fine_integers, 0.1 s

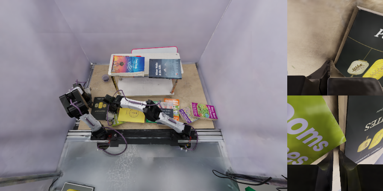R 242 288 14, 5 48 -88, 4 88 48, 8. L 247 461 14, 12 1 -99, 25 -97 2, 0. Camera -176 -3 952, 49 1 -87, 0 -100 -1
24183,28783,1431,835,30069,7654,790,24679,46053,1447,31081,3946,1954,0

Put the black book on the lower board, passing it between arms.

23823,28706,932,628,30249,7734,1097,23565,43317,1927,30015,4022,1195,1
